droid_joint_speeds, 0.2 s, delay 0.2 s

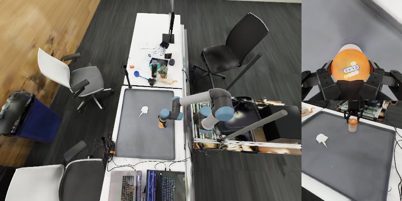R joints -183 -88 128 -130 -90 142, 426 111 91, 0 0 -100, -57 82 0, 67. Camera 519 569 1502, 3 -45 -89, -100 -7 0

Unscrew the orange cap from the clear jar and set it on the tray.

[0.00, 0.02, 0.01, -0.03, 0.00, -0.01, 0.68]
